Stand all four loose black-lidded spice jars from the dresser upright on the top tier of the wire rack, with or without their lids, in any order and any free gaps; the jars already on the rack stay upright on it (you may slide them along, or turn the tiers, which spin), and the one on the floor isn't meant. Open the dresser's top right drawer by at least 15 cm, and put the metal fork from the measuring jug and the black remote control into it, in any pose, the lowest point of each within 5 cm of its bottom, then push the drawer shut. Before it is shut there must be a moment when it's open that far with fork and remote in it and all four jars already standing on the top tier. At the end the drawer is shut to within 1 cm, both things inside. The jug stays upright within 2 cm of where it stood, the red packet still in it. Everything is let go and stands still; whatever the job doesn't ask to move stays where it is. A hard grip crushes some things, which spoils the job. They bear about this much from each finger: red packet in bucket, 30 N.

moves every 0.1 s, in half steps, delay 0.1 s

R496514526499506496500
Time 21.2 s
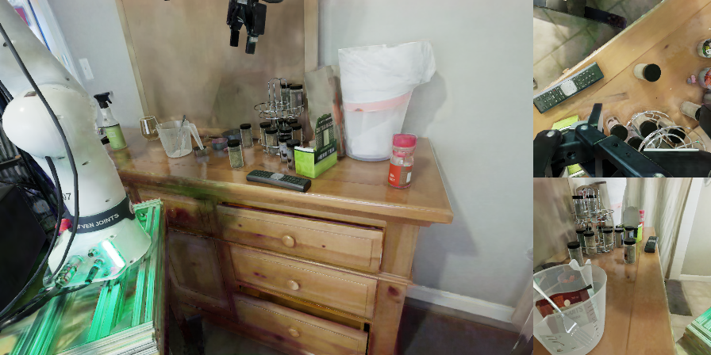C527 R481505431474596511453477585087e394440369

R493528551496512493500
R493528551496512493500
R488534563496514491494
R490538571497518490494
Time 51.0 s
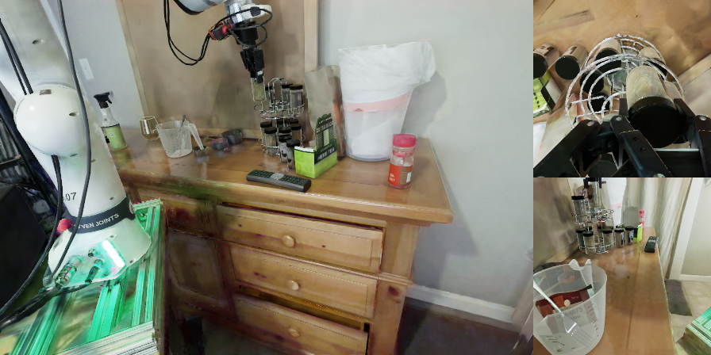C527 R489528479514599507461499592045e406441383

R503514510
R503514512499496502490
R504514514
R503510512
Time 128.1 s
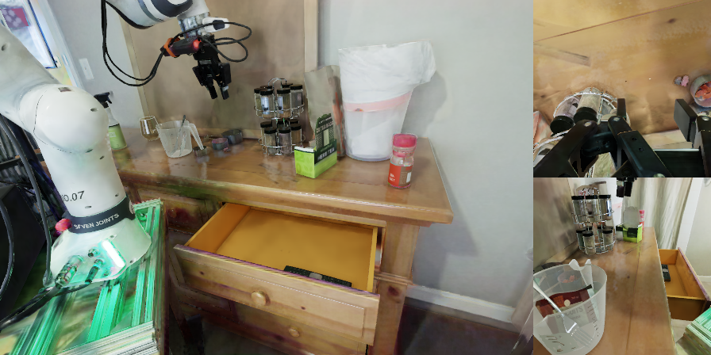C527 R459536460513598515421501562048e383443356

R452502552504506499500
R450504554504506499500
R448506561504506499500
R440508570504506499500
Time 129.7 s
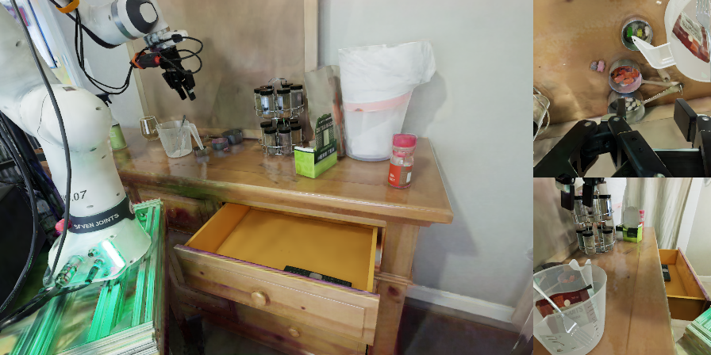C527 R425538491518595524422499562048e384441366

R458504569501506498500
R459510571501506498500
R464512569501506498500
R467514571503506497500
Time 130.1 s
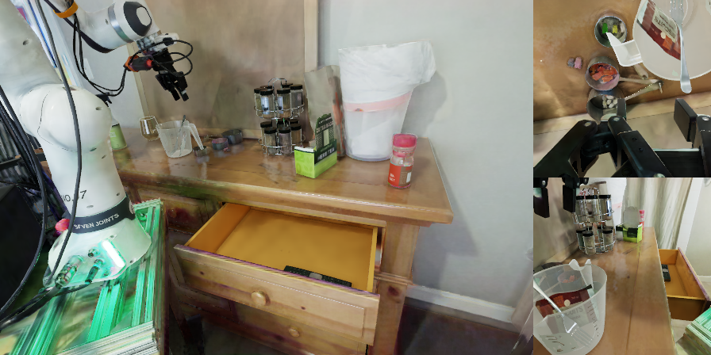C527 R416539499520595525421500562048e386441371

R470514568504506499500
R482510556502506499500
R490512548
R497514542
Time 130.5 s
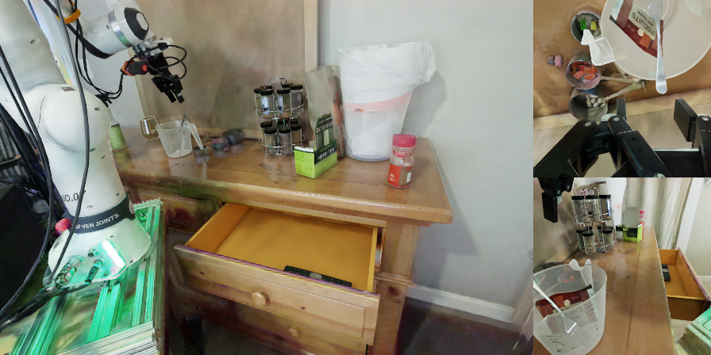C527 R410542506521594526421500562048e389441377

R499514537
R499514535
R500512533
R500512531
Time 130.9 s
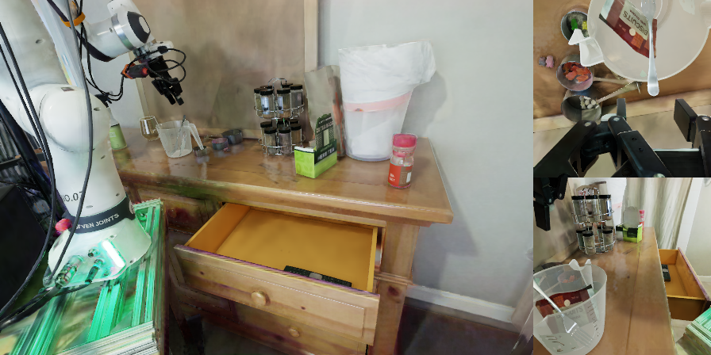C527 R408544509521594526422500562048e391441381

R500512531
R502510531
R505506526
R508500523
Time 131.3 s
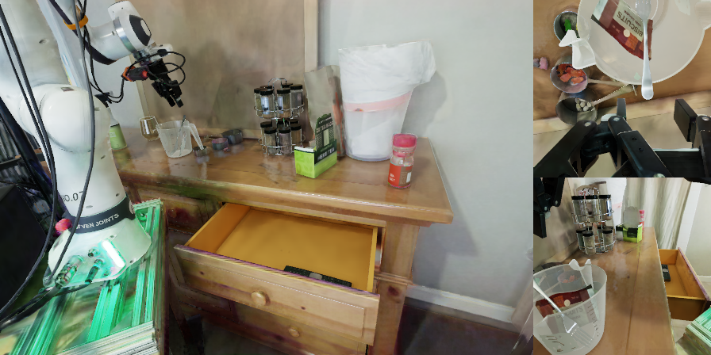C527 R406547511521594526422500562048e393441384

R509498520
R509496520
R509496518
R506498517
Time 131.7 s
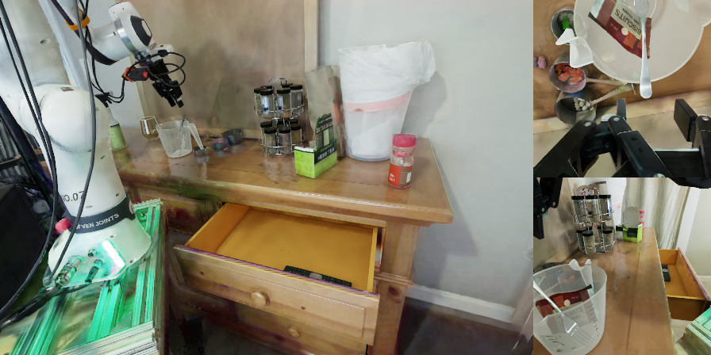C527 R406547511521594526422500562048e394441385

R505500511
R503502503
hold
R501500496
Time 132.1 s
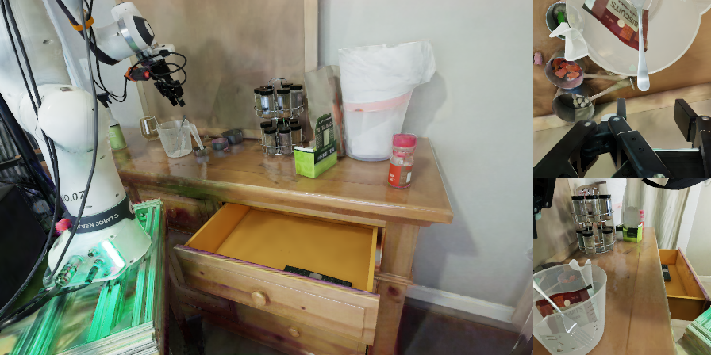C527 R407547514521594527423499564048e396442387

R500498494
R500498494
R500498494
R501498496
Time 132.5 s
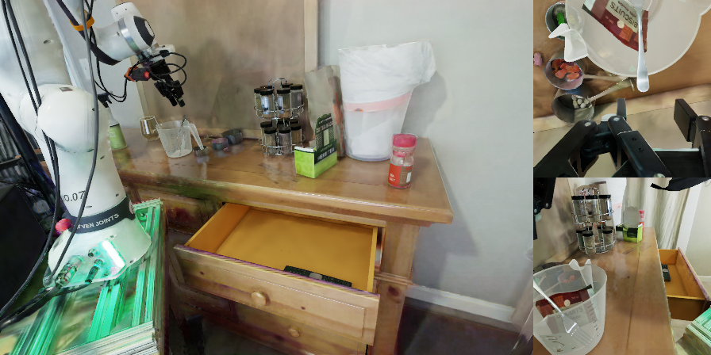C527 R407547514521594526423499564048e396442387

R501496496
R501496496
R501496498
R501496498
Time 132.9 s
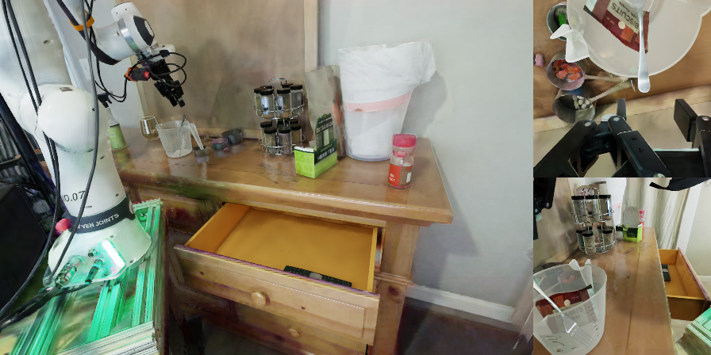C527 R407547514521594526423500564048e396442387

R501498498
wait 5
R503522503
R508542508
R512564515
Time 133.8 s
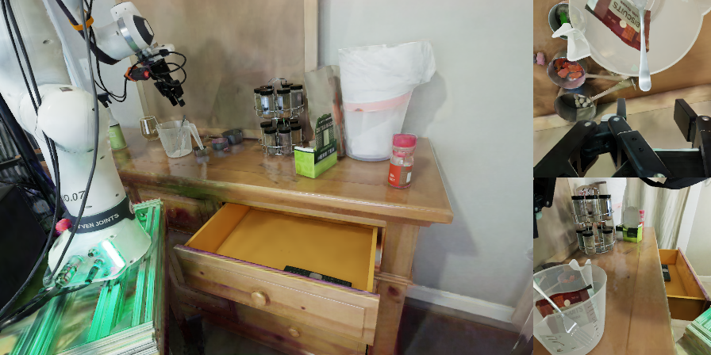C527 R408547514523594526423501564048e396442387

R512578524
R508576531503498505500
R504568532504498507500
R501548529504498507500
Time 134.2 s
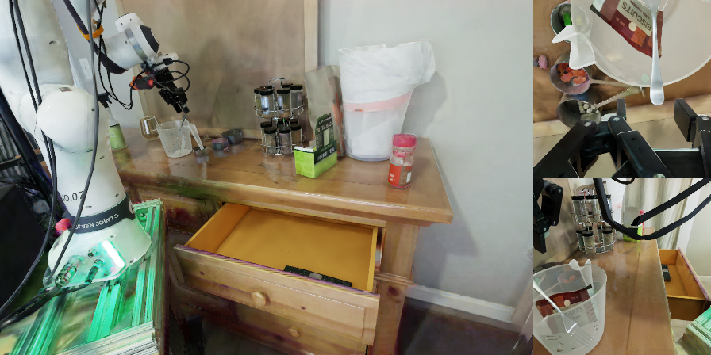C527 R410554514525594524424504564048e399443391

R496530526504498507500
R496516524506498507500
R494508524505498505500
R495508522505498505460
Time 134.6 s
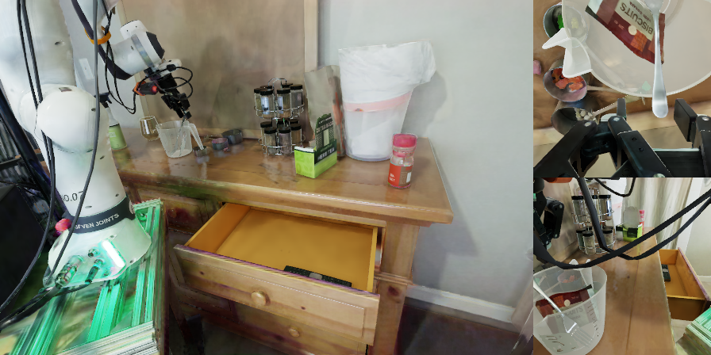C527 R411559515524594524423503564048e403444395

R495508520505498505460
R495510520505498505460
R496510516503500505466
R497508511501500504476
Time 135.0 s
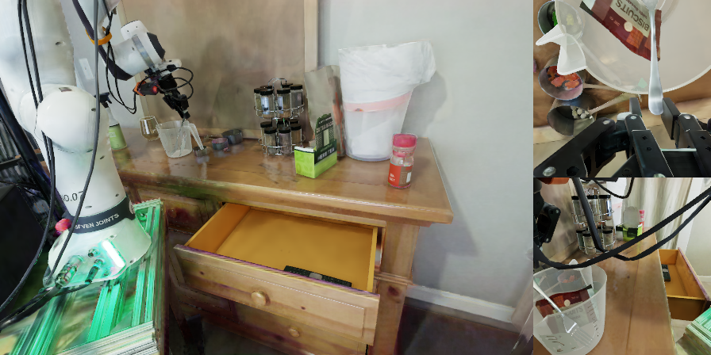C527 R411559516523594525423502564025e403444395

R498504507501500502485
R497504503501500502489
R496502501500500500489
R498502499500500500489
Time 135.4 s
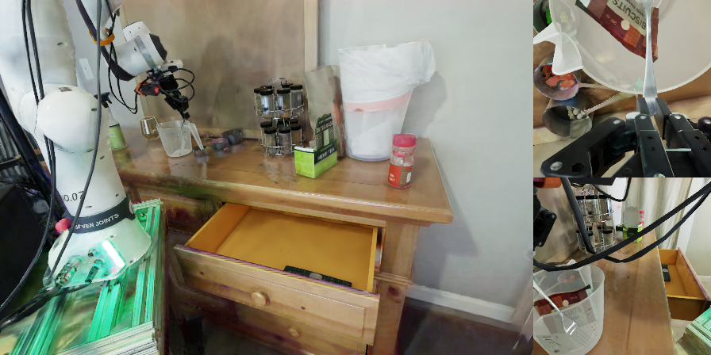C527 R411560517522594526423500564011e404445397

R498502499
R498502499
R497502497
R497502497
R501482502
R503460505
R503428505
R505398503
R507370494
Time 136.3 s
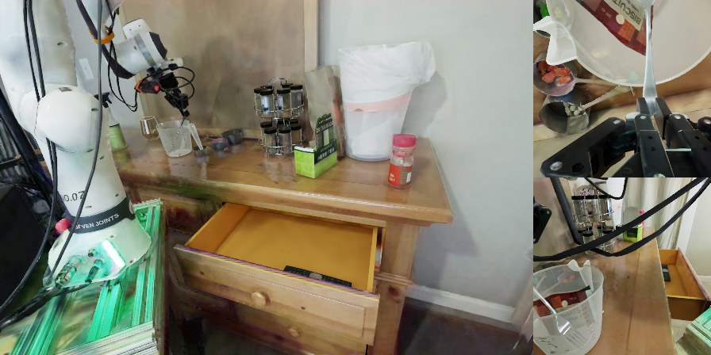C527 R410557520521594528424498565011e404444396

R507354486495498497490
R504350482495496495490
R499352480495496495490
R496376478495496497490
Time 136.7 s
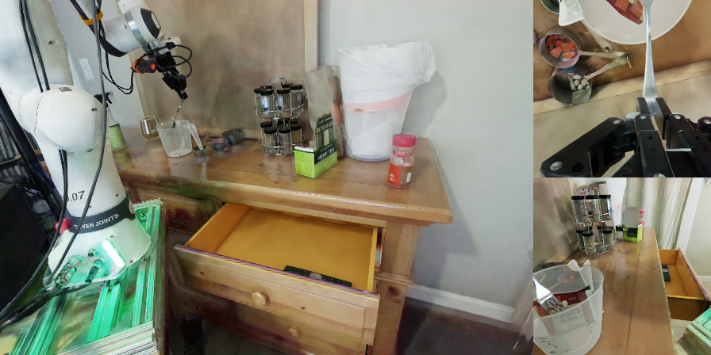C527 R412538522521593528424498565011e399442390

R496396478494496500490
R496434478494496500490
R496460478492496500490
R496480478492496502490
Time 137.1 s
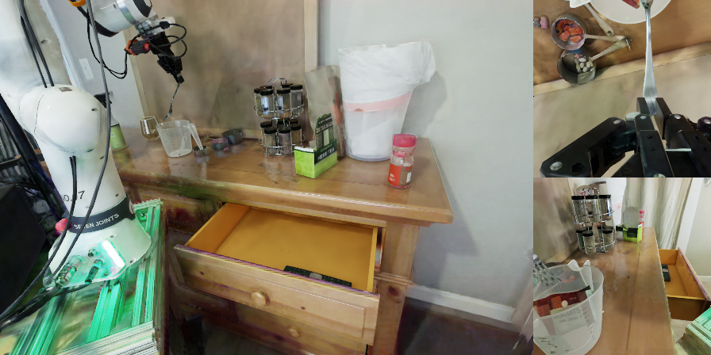C527 R412525521523593529424498565011e395441386

R497486480492494502490
R495486481494494502490
R495486481494496502490
R498486484494496502490
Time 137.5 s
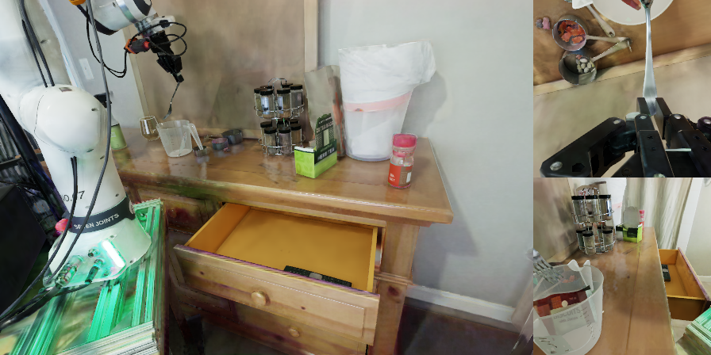C527 R412524521522594528424499565011e395441385

R499488488
R500492492
R501498498
hold
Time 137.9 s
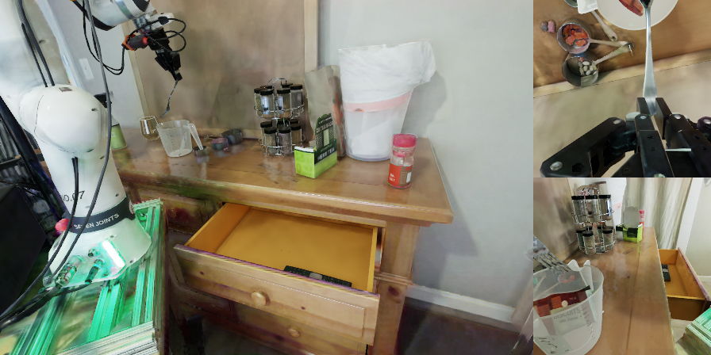C527 R411522519521594526423500564011e394441384

R502504499
R502504501
R502504501
R502504501
R501504502
R501504502
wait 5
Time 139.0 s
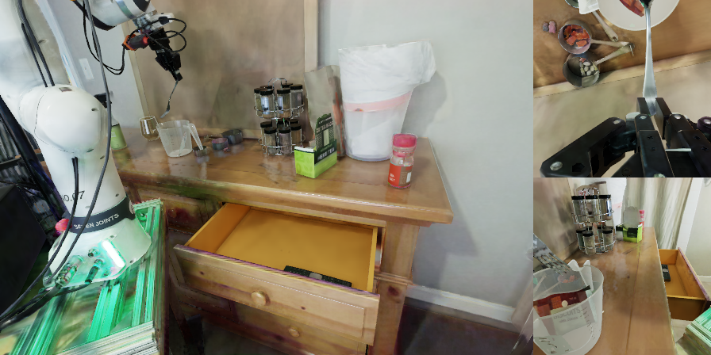C527 R411523519521594526423500564011e394441384

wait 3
R524488490
R550476479
R550476477
R560474460502504499490
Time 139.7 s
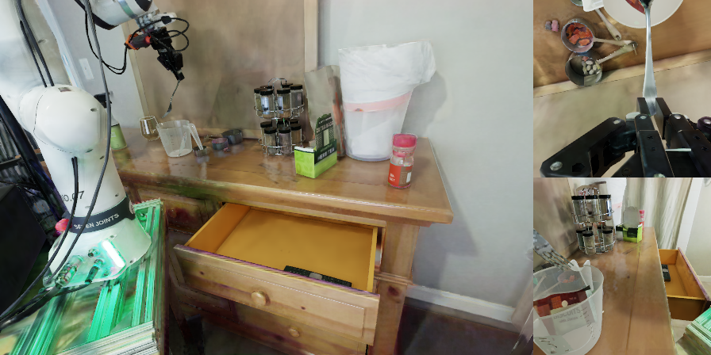C527 R415522518521594526423500564011e394441384

R560478445501506502490
R567478431501508504490
R551482441501506502490
R546492432502512506490
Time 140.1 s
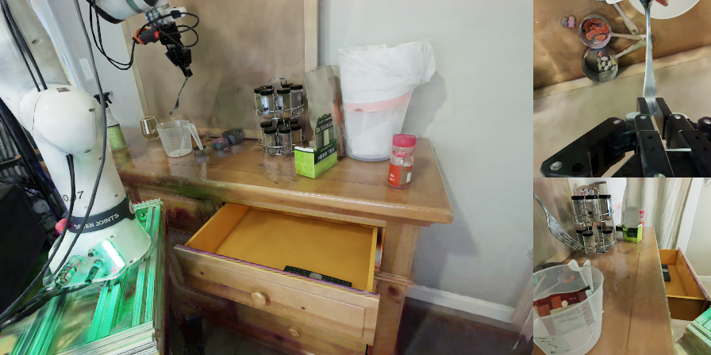C527 R423520514520595525424498565011e392441381

R539504421501518510490
R545514410500524515490
R536510422501520510490
R537512420501520510490
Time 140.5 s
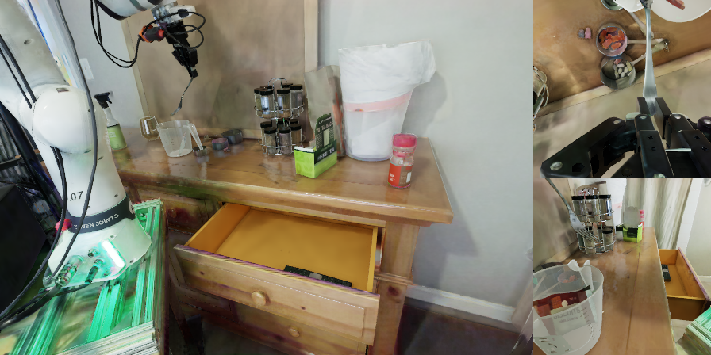C527 R431521505516596524431494572011e389441375

R534512417499520513490
R540516407500524515490
R532512424501518512490
R533512421501520512490
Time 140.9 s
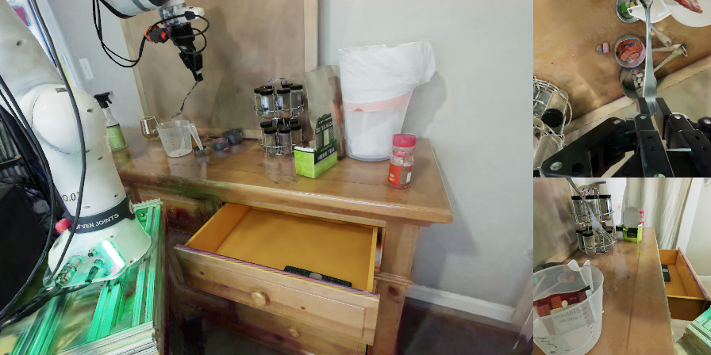C527 R438524495512597522440490579011e387441370

R532514417502522514490
R536516410500524516490
R530512424499518513490
R530512424499520513490
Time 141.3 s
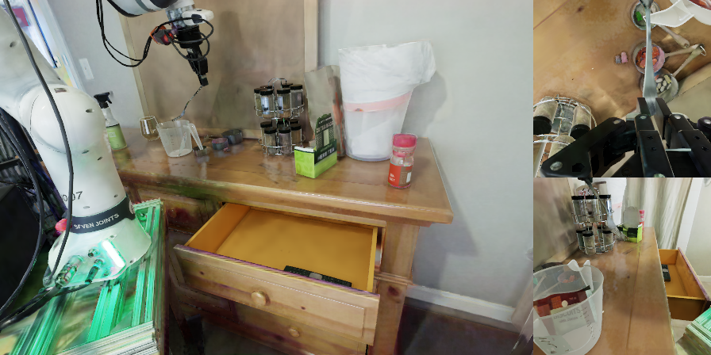C527 R444527484508597521450486585011e384441366

R529514422502522514490
R535518412500524516490
R528512426502520514490
R528512425502520514490
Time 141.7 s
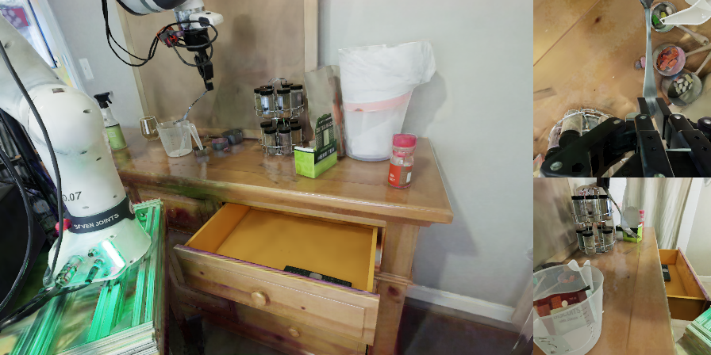C527 R450530474503598520461483590011e383442363

R527514423502522516490
R534518415501524518490
R525514429502518514490
R525516429502518514490
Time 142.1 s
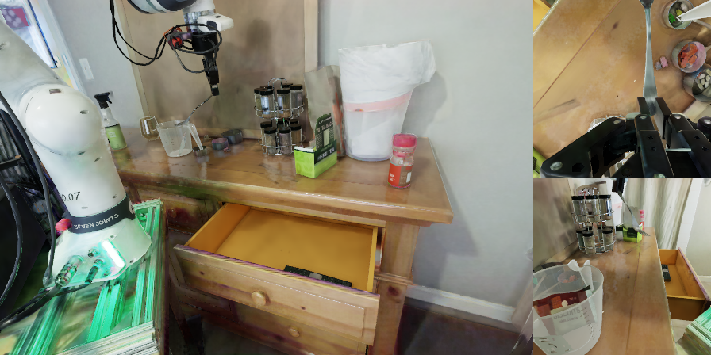C527 R455533464498598520472481594011e382442361

R524518427502520516490
R528522418501524518490
R522518432502520516490
R522520432502520516490
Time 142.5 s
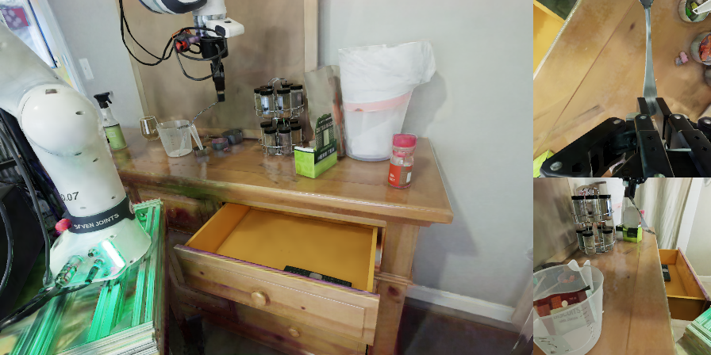C527 R461536454494598520484479596011e382442360

R521524430502522516490
R525528421503524518490
R518522435502520516490
R518526435502518514490
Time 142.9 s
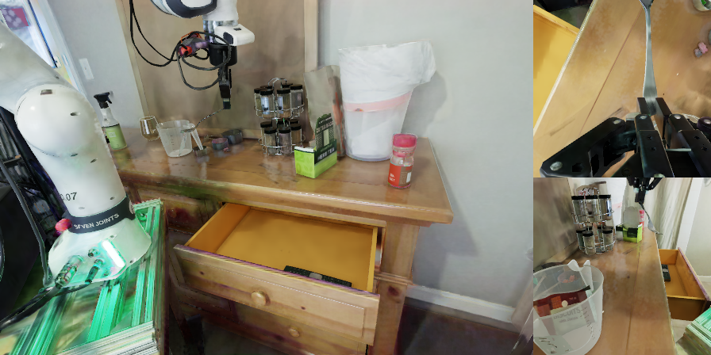C527 R466541444489597521496478598011e382442360

R520530435502516514490
R524538427502516514490
R518532442501512512490
R519536439501512512490
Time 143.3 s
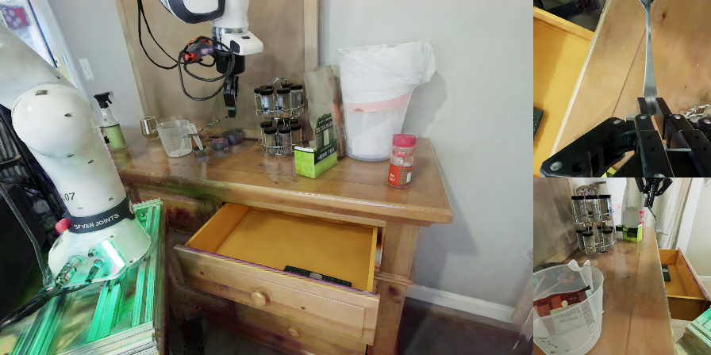C527 R470545434486596523506478597011e383442360

R521542437501512512490
R525548429502514514490
R522540443501512510490
R524544440501512510490
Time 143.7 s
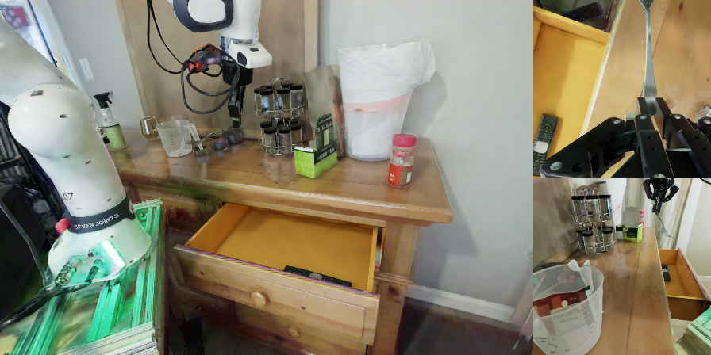C527 R473550425482595524513478597011e385441361

R526548440501512510490
R529554430501514510490
R525546444500512508490
R528550441500512506490
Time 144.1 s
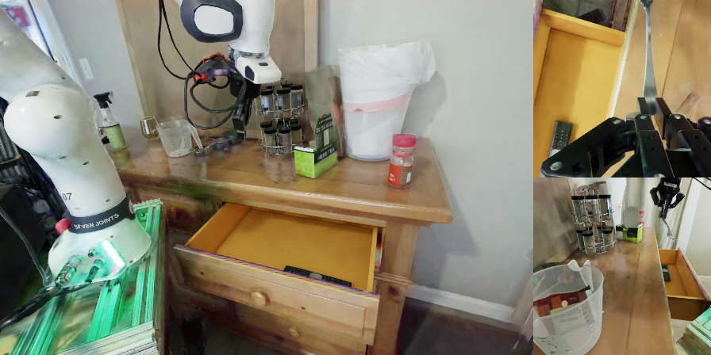C527 R476556416478594526521479595011e390441363

R527554439500514506490
R531560430500516508490
R527550443500512506490
R526554442498512507490
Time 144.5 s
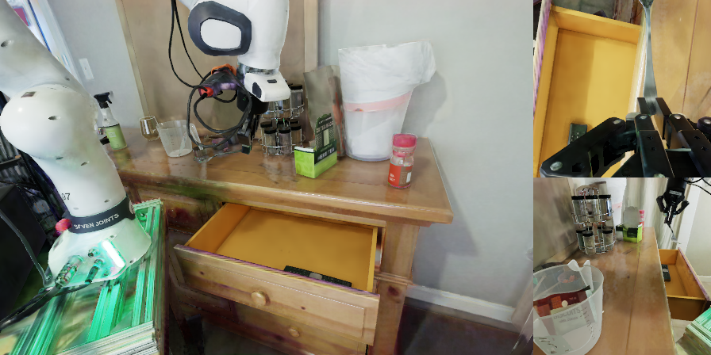C527 R480563407476593528528479594011e395440364

R529558443498514509490
R533562436498516509490
R532552448500512508490
R532562455500510506490
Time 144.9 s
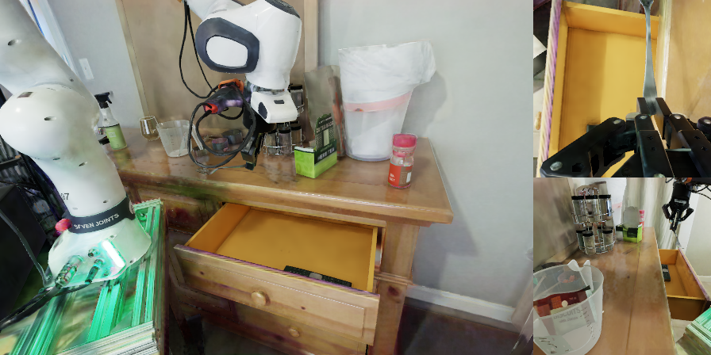C527 R481570399474592528534481592011e401440366

R530572463501508504490
R530586463499508504490
R523572471499506504490
R519578478
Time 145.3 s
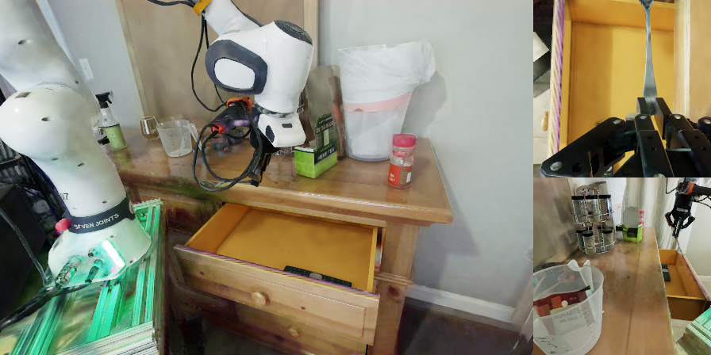C527 R484580392473591530539482590011e412441369

R519586487
R516596492
R514580492
R513584495
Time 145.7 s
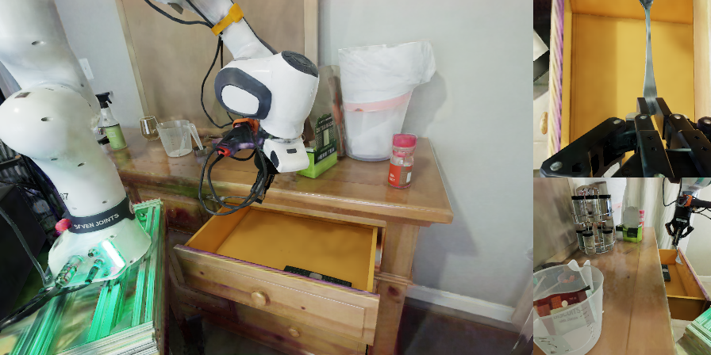C527 R485590391472591531540482590011e421443372

R514588498
R515598500
R512582499
R512586497
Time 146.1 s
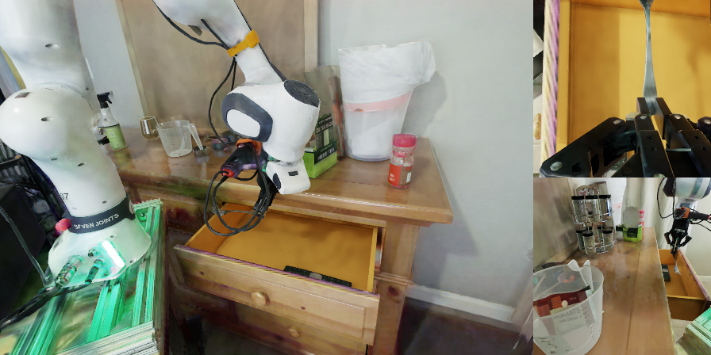C527 R485603390472591531540482590011e433448376

R513590495
R513600495
R513582493
R513588493
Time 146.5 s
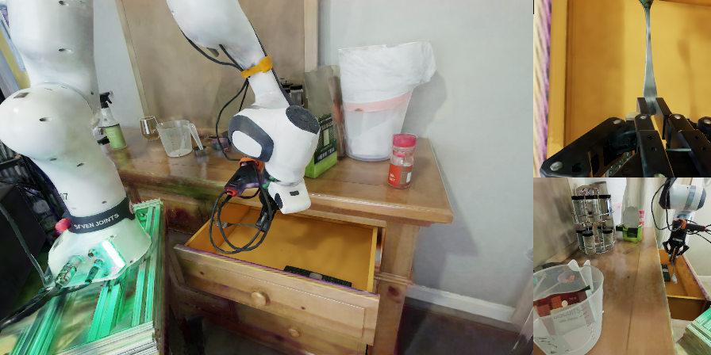C527 R485615391471591531540482590011e443454380

R513592495
R513600495
R511584493
R511588493
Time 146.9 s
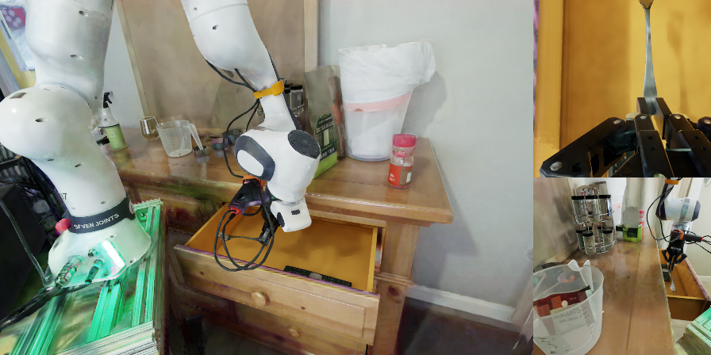C527 R485625391471591531540482590011e452461382

R513584493
R515582494
R513576493
R513562493
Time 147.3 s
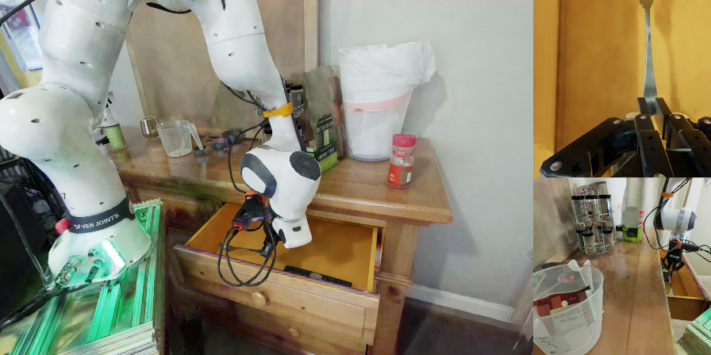C527 R485637391471591531540482590011e461470383

R512552491
R513542493
R511536493
R511532493
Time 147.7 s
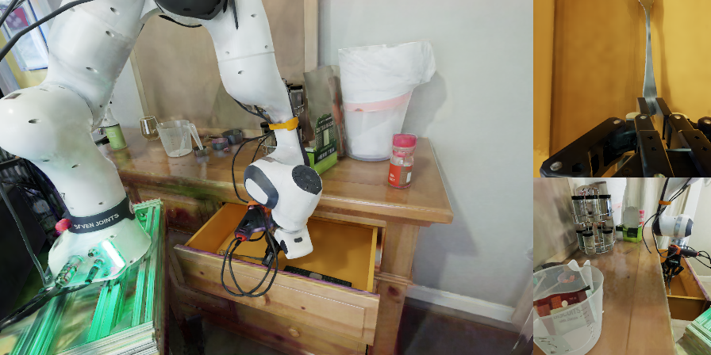C527 R485644391470590531540482590011e465476383

R508530492
R508528492
R508528492
R508526492
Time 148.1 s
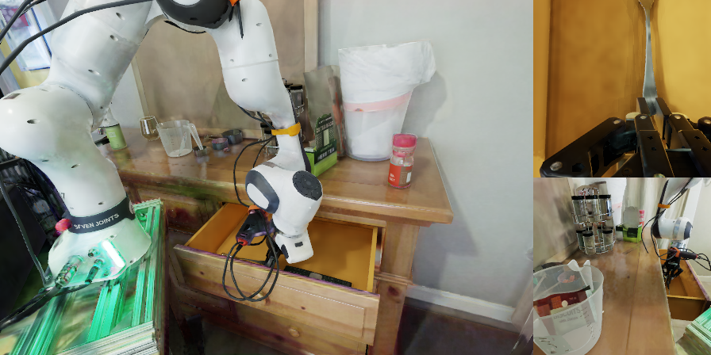C527 R485647391470590531540482590011e467479383

R508520492
R508516490
R506512490
R506510490
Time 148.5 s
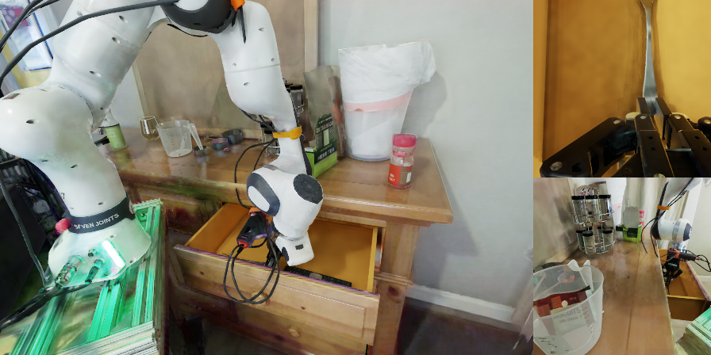C527 R486649391470590531540482590011e468481383

R506510490
R506510490
R506510490
R504508493
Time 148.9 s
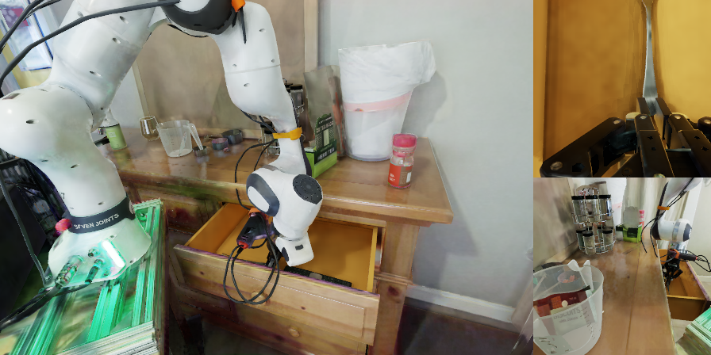C527 R486649391471591531540482590011e468481383

R503504495
hold
hold
hold
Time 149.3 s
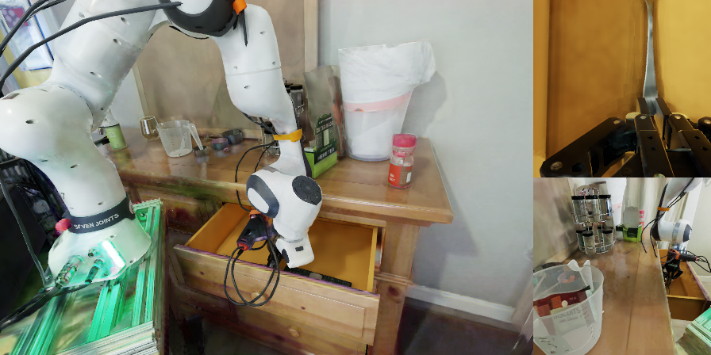C527 R486650390472591530540483590011e469482383

hold
R500498500500500500520
R498498501500502500520
R499498502500502500519
R499498502500500500510
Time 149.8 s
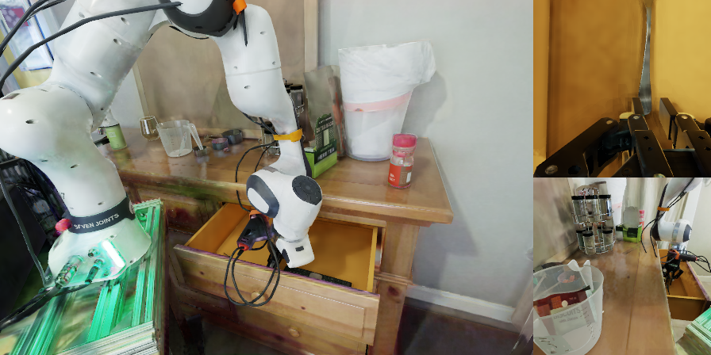C527 R487650390472591530540483590025e469482383

hold
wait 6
R498468499
R498438501
R498394499
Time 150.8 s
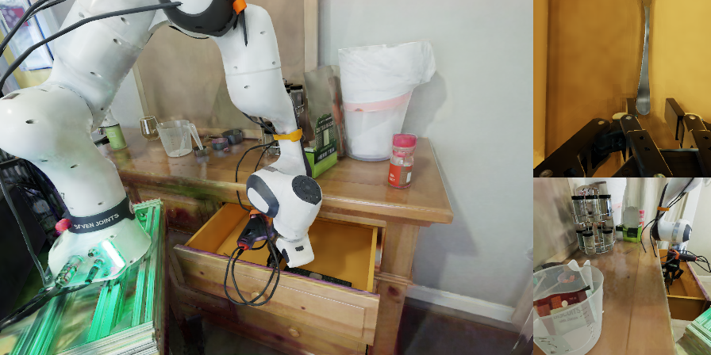C527 R487650390472591530540483590031e468482383

R494354500
R488326501
R483360505502502506500
R477356506502504506500
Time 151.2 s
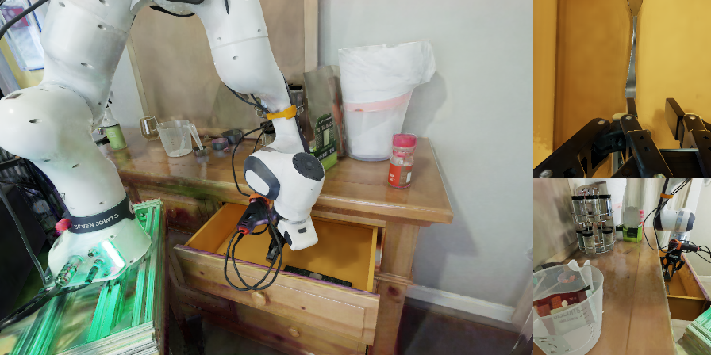C527 R490635389475592530539482590031e460470382

R476372473505506505495
R480376441509508504495
R487406419513510501490
R490436407516512500493
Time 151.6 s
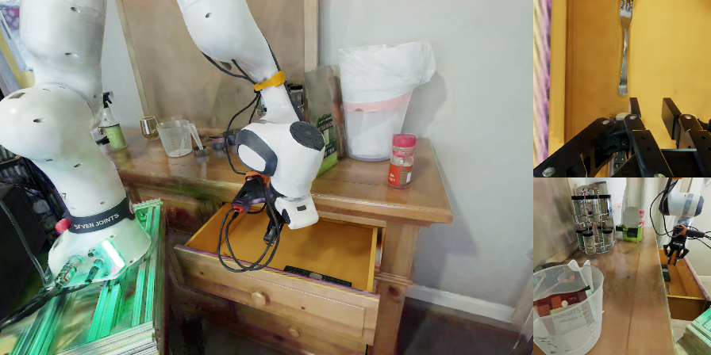C527 R490619385476592532540479589025e449458379

R492464405518508499495
R491482432515504502500
R495488435516504500493
R506490436518504499493
